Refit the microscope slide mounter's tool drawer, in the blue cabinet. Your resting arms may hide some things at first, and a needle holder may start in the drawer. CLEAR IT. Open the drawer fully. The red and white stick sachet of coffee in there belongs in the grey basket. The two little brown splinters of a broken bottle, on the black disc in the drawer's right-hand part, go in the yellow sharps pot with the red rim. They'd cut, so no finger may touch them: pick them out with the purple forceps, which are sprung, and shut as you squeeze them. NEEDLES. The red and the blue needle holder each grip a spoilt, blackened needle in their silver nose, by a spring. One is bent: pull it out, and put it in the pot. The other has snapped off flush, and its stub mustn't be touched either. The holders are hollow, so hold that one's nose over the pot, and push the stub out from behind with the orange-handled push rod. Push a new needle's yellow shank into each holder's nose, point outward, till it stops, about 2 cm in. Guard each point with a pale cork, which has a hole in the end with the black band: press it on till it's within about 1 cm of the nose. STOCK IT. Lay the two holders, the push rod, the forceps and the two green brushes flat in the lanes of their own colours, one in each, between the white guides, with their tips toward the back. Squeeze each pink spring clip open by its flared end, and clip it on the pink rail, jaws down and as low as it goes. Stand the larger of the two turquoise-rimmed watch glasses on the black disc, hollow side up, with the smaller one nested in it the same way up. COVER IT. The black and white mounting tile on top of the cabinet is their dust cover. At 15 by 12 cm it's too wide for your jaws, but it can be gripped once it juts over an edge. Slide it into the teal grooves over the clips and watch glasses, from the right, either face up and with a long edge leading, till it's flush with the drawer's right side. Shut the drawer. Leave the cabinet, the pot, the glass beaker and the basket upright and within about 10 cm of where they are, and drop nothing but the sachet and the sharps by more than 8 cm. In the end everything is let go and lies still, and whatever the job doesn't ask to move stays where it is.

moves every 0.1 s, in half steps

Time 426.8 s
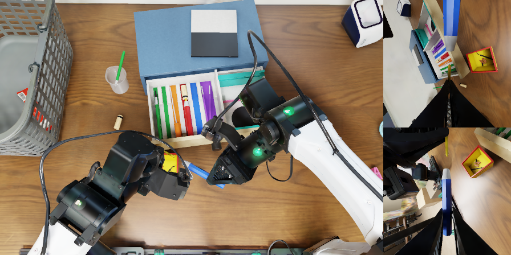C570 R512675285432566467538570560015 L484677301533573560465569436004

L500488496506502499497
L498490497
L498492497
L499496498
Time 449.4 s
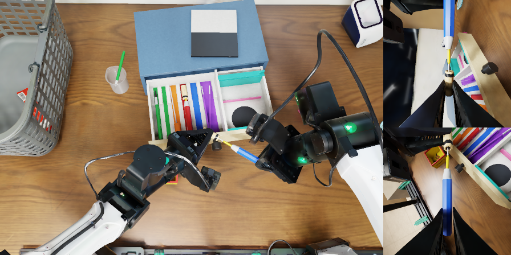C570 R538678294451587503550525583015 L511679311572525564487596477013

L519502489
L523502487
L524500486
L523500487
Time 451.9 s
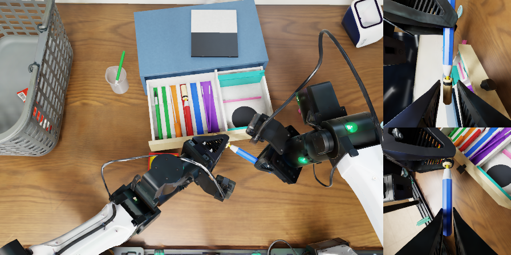C570 R537677294448586502549528582015 L519679306575525562488596476030

R508506502502502495490 L491504508
R512508505502502492490 L485504511501492502500
R512508505502502492490 L483506514501490502500
R512508505502502492490 L483506514501490502500
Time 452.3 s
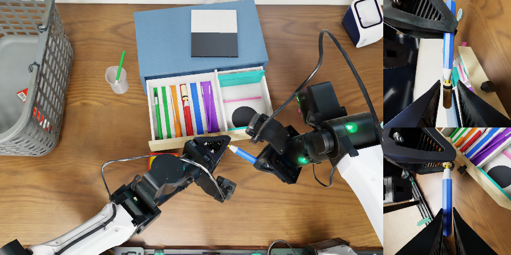C570 R537677294448586502549528582015 L520679306576524560488596477030

R511508503502502492490 L485506511501492502500
R508506502502502495490 L486508508501494502500
R505504502 L488508507501494502500
R503504498 L490510503
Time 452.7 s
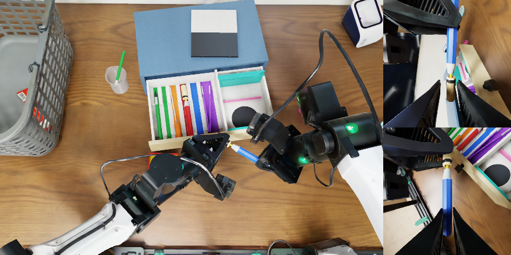C570 R538678294451587503550525583015 L519678307575523562489597477030

L493512499
L495512498
L496510497
L499506498
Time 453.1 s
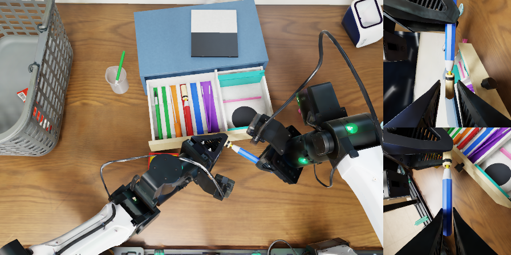C570 R538678294451587503550526582015 L518679307574524563488597477030

L499504498
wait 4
L472492486496498500500
L440484471492496498500
L417472515476480486500
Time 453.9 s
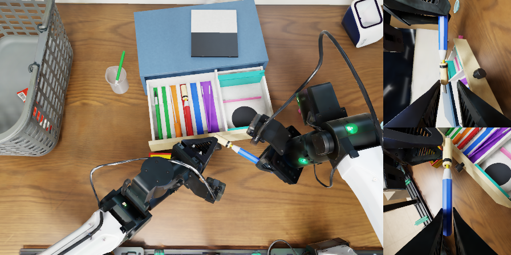C570 R538678294451587503550526582015 L511680306570528565487595473030

L413466565461466476500
R488506527493514488490 L410478597445456467500
R477512554487530477490 L415460603445454455500
R453522593487556464490 L414460601446452445500
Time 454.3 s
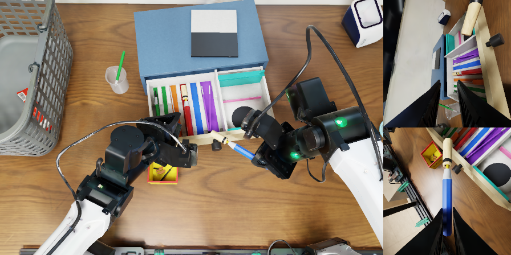C570 R535679298456590503556525579015 L491680321553541575509585447030

R442526617491576455490 L413470599446452441500
R426530622498590455490 L414484601447450438500
R422534622506598458490 L416492604448448435500
R417534606515598466490 L419508605450444436500
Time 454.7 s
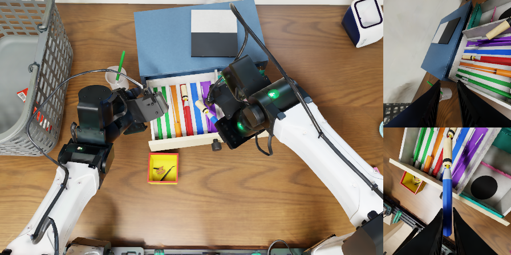C570 R519685314477597512583513554015 L473682339539551577548560436030

R417530597523596476490 L419518605453442437500
R435522576525580484490 L417532597458442437500
R448514563525566488490 L414538592461442439500
R477506545520546491490 L429532574471452448500
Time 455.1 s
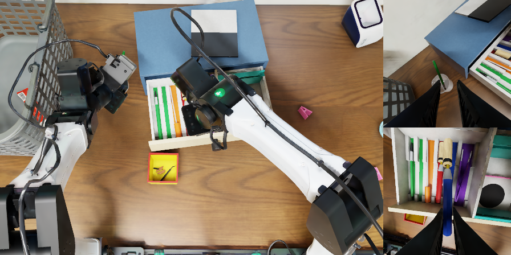C570 R507689322492596525597502524015 L457691354528560575580528447030

R490500535515530494490 L445522561479460454500
R500496525510518494490 L474502540490476469500
R499496523509510495490 L494486526495488480500
R497498520508506493490 L506476519502498487500
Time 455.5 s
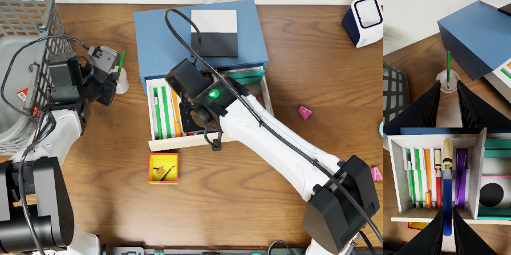C570 R506689324494596529599501515015 L451695359525563574590513458030

R496500518506504494490 L508474518504500491500
R498500513504504495490 L508480514502502492500
R501502506 L508480514503502494500
L506484510
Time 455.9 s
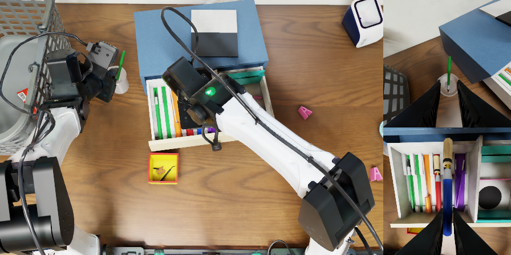C570 R506689326497595531599499513015 L451693360527561575590512458030

L505494504
hold
hold
hold
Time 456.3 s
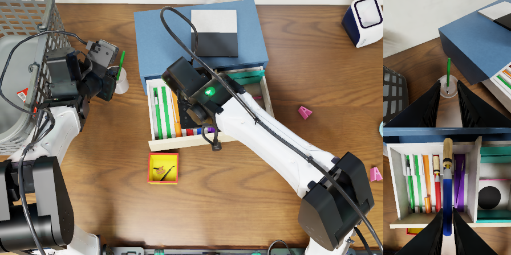C570 R506689326497595531599499513015 L452692361528561574590510458030

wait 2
R499528498
R499556498
R502574495
R511582487494498494490
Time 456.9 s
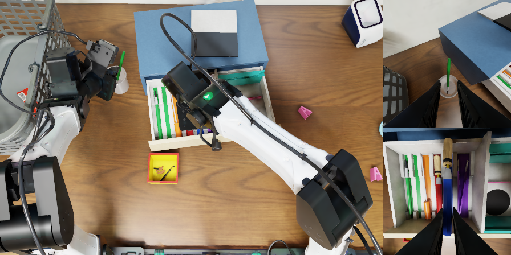C570 R505695328496594533599500513015 L452692361528561574590510458030

R511566487495498496490
R509552488
R509534491
R509526491
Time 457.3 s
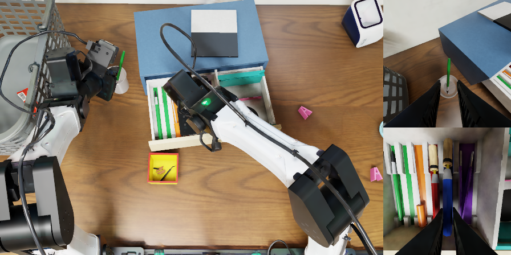C570 R505701327496595532599500513015 L452692361528561574590510458030

R509520491
R509518491
R509516491
R507516492
